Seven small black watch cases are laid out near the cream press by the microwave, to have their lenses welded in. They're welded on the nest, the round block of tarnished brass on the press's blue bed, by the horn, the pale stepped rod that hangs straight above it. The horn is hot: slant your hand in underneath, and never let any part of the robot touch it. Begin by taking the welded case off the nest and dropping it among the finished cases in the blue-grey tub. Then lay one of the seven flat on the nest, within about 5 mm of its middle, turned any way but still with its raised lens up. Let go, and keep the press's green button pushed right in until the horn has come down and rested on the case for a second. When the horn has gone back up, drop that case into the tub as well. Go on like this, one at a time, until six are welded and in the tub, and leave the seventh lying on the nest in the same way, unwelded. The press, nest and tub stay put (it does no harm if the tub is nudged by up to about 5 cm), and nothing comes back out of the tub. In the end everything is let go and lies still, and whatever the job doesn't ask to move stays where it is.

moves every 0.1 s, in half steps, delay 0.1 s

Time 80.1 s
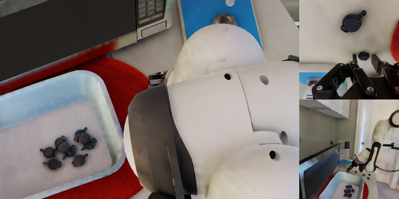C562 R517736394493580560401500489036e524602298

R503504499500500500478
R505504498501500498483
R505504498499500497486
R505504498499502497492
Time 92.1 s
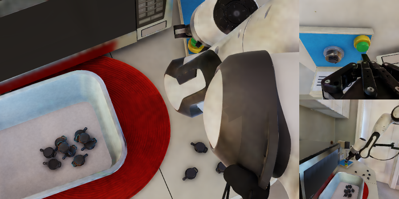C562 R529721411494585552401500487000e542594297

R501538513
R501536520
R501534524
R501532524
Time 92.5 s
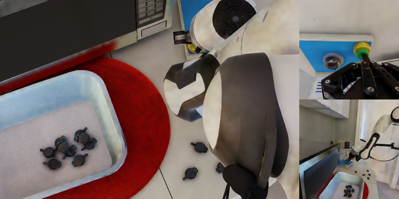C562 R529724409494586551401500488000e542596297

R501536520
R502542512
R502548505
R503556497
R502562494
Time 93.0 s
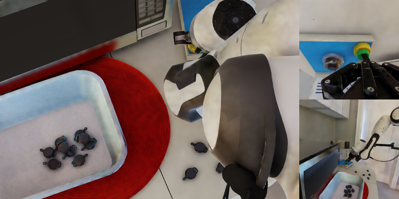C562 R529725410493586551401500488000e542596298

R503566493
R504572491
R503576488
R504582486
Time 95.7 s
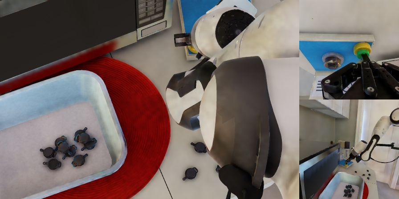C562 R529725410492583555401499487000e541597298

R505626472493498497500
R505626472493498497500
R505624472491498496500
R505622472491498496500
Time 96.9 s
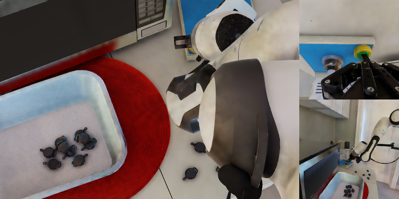C562 R529726410492583556401499487000e541599298

R505612472491498496500
R505612472491498496500
R505612472491498496500
R505612472491498496500
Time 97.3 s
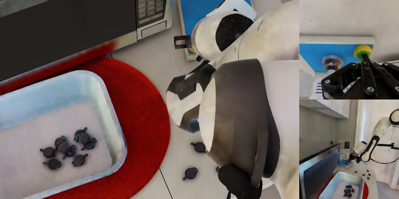C562 R529726410492583556401499487000e541599298

R505612472491498496500
R505612472491498496500
R505612472491498496500
R505612472491498496500
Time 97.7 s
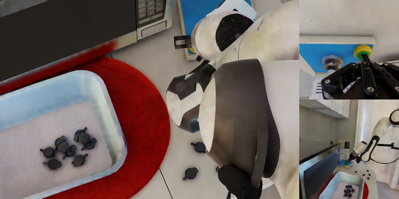C562 R529726410492583556401499487000e541599298

R505612472491498496500
R505596478491498496500
R504580484491498496500
R502552494491498496500
R502524505491498496500
R500500511491498496500
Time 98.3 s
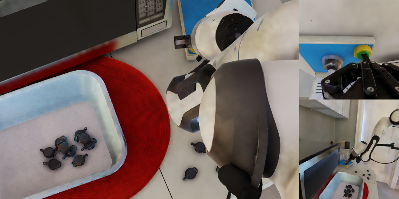C562 R529726410492583555401499487000e541599298

R500478515493498497500
R514466512499496497537
R528456510505496498537
R557464504512492498535
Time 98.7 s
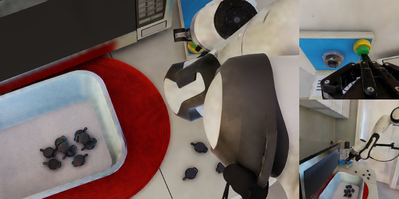C562 R529722411493585553401499489007e543596297

R571474495513490499525
R573484491517488501516
R551490493515488500507
R538492496515488500500
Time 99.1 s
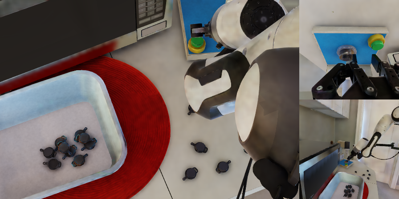C562 R540718411493583556401499489037e549594296

R525492502515488500500
R521492507515490500500
R521496507513490499500
R521498507513490499500
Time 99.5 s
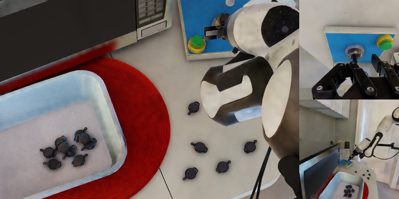C562 R545717410492580559401499487037e554594295

R514500508512490498500
R508502512511490500500
R503504519511492500500
R501504524511492500500
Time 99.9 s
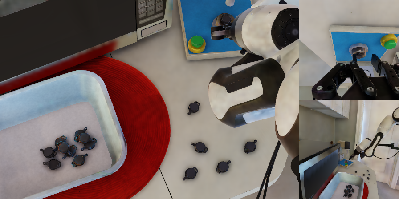C562 R548716410491580560401499486037e557593294

R502508527511492500500
R502508527512492498500
R505510526510492498500
R503510523510492498500
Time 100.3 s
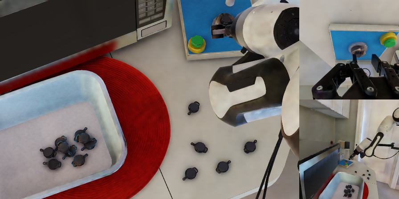C562 R547716411490579560401498486037e558594294

R503510523510492498500
R504510521510494498500
R504510521510494498500
R502510520509494499500
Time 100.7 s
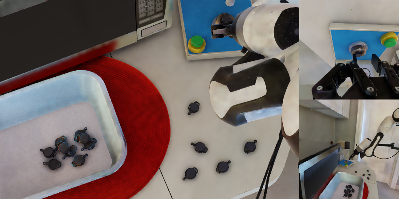C562 R547716411490579561401499485037e558595294

R502508516507496499500
R502504510
R501500507
R499496502
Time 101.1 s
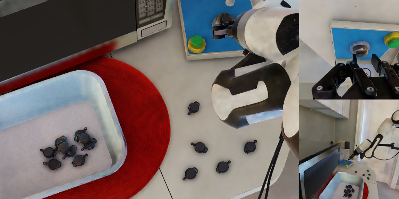C562 R548718414489576564402500483037e559598295

R498494499
R497494497
R498496495
R498498495
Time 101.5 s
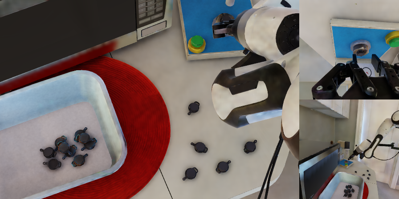C562 R548717414489576564402500483037e559599295

R498498495
R498498495
R498498495
R498498495
R500498494
R502498494
R502498494
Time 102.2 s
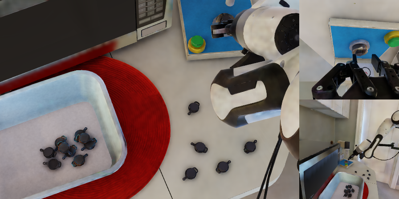C562 R547717414489576564402500482037e559599295

R502498494
R502500494
R502500494
hold
hold
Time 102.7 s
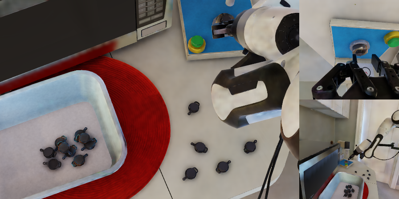C562 R548717414489576564402501482037e559598295

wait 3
R498508514
R498514525
R495522539
R494528552
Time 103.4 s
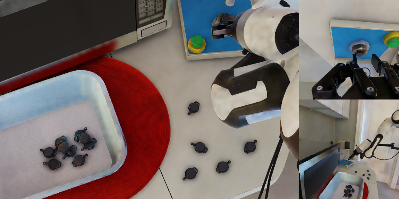C562 R548717414489577563402501482037e559598295

R494528552
R496532552
R496534550
R499532549
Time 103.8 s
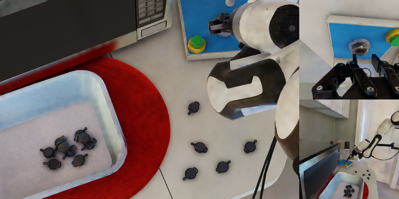C562 R546719417490577562402501482037e558601296

R499528543
R501526539
R503526536
R504526532
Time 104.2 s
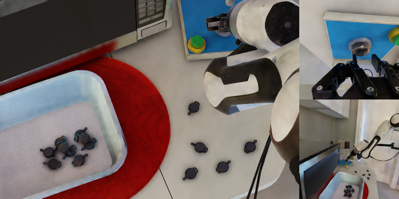C562 R546721421489577563401500483037e558605297

R503528529
R504528528
R504528528
R505524526
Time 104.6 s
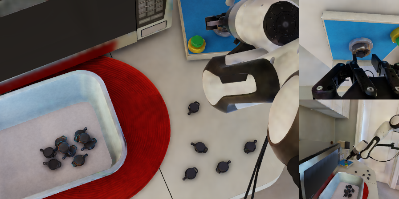C562 R546723422489577563401500484037e558608297

R505520524
R504518521
R505516519
R506512518
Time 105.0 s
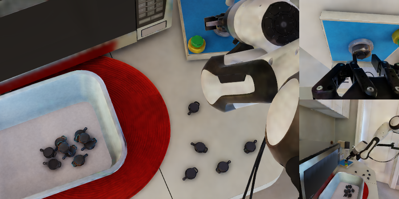C562 R545724423489577562401500483037e558610297

R508506516
R511500511
R507500505
R508500501
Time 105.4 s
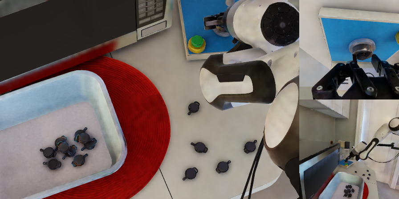C562 R545725425489577563402500482037e558613297

R506500500
R507500499
R507500499
R507500499500500500477
R507500499500500500477
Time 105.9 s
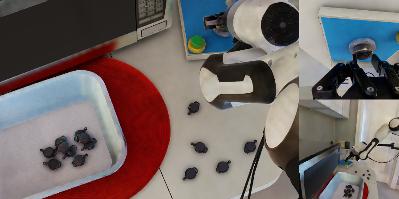C562 R545725425489576564402500482036e558613297

R509502499500500500479
R519502497499502497489
R522502498499502497492
R522502498499502497492
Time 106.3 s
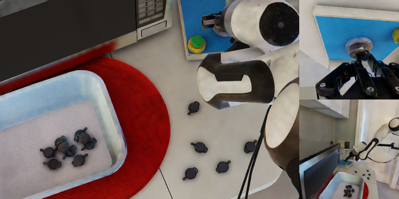C562 R543725425488576564402499482022e559613297

R520502498499502497492
R522502498
R520502498
R520502498
R520502498
R520502498
R520502498
R520502498
R520502498
R520502498
R522502498
R520502498
R520502498
R522490488
R524476478
R528458459
R532440439
R529418410
R525404383
R490408372494500500490
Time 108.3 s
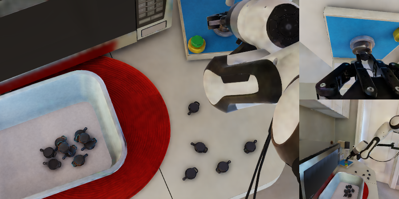C562 R547720422489575565402501481022e559607296

R457420369490498502490
R436432372490496502490
R421446383490496502490
R417458392490496502490
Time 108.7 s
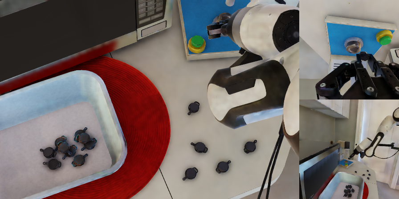C562 R543713410487577562403502477022e558592294

R414464399490498502490
R439466423495500502490
R442466426495500502490
R440466425495500502490
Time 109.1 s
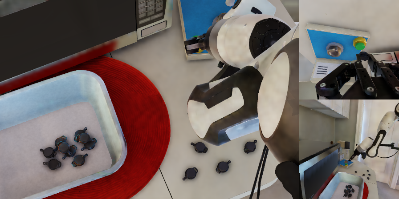C562 R531712400484580558404501472022e551585292

R431466422495500502490
R447466435
R441464432497502501490
R440464430497500501490
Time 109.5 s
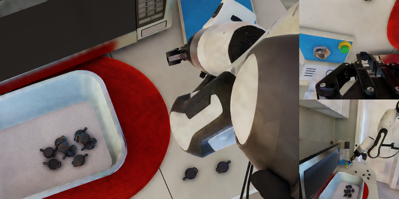C562 R521712393483582555405501468022e545581291

R432464424497498501490
R449464435
R447462435497502501490
R443462433497500501490
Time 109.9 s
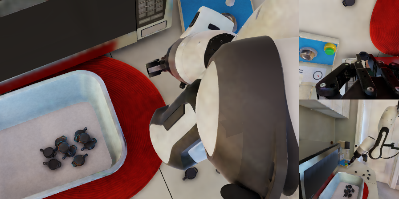C562 R511712387481583553407501464022e538578290

R433462427497500501490
R450464438
R448464437497500501490
R445464434497500501490
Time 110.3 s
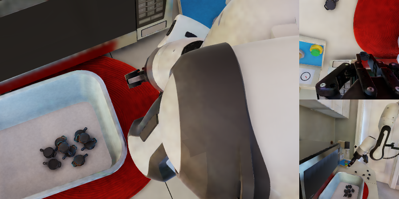C562 R502712380480584550408501461022e531575288

R437464428497500501490
R454464440
R450464438497500501490
R447464435497500501490
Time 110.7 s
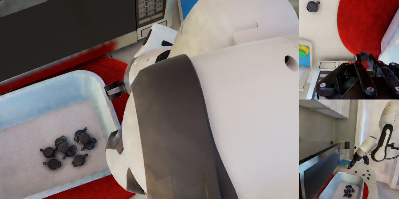C562 R492711374479585547410501457022e525573286

R440466430496500500490
R458468439
R452470437496500500490
R451472436496500500490
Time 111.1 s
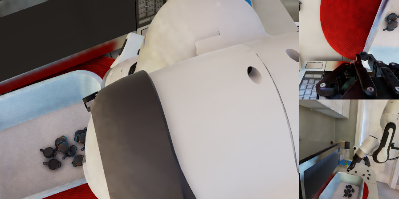C562 R482711367477586545412501453022e519571284

R444474431494500498490
R459474442
R457484441496502498490
R456496439496500498490
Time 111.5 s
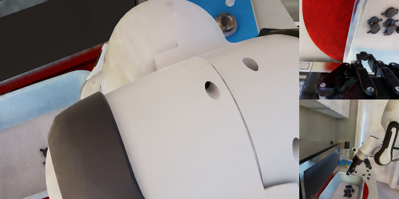C562 R471712360476587543414501449022e512570281

R451506434496500500490
R467502449
R467518454497502501490
R472528463499502502490
